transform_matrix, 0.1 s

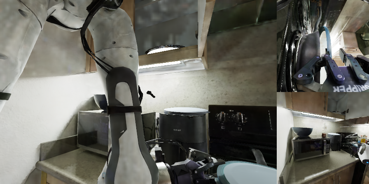R 445 -330 164, 57 -82 10, 0 13 99, 33. Camera -30 -286 359, 90 43 7, 43 -90 1
matrix: 0.822 0.000 0.569 0.445 0.565 0.126 -0.815 -0.330 -0.072 0.992 0.104 0.164; gripper: 0.033

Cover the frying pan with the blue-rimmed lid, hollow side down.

matrix: 0.824 0.001 0.566 0.445 0.562 0.124 -0.818 -0.330 -0.071 0.992 0.102 0.164
